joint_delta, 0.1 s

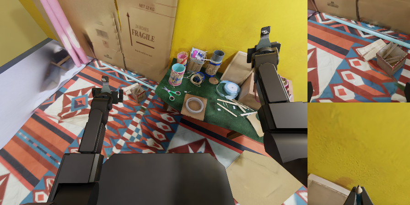R joints -29 25 4 -67 7 -11 29, 727 -477 254, 85 -48 -23, -33 -81 48, 4. L joints 5 -8 -1 86 -1 1 -33, 605 266 95, 84 9 -53, 1 -99 -16, 99. Torso joints 260. Base. Camera 220 25 615, 51 1 -86, 0 -100 -2

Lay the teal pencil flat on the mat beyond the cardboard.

R500501509481501522533496 B500500500
